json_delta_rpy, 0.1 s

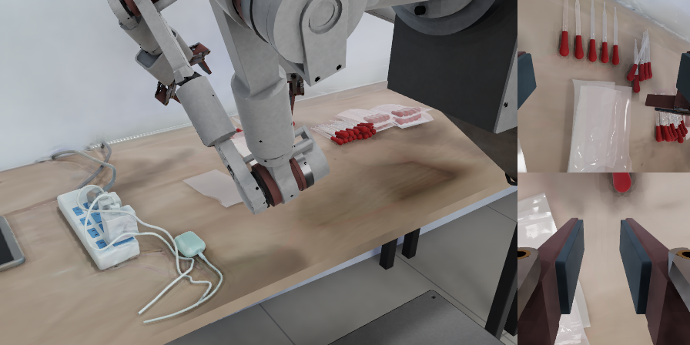R 551 -27 77, 8 0 -100, -29 -96 -2, 22. L 574 187 179, 47 -57 -67, 1 -75 66, 77. Camera -372 612 569, 74 -45 -50, -53 -85 -1

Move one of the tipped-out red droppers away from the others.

{"right": {"position": {"x": 4.6, "y": -4.4, "z": -0.3}, "rotation": {"roll": -0.1, "pitch": 0.0, "yaw": 3.4}, "grip": 0.29}, "left": {"grip": 1.00}}
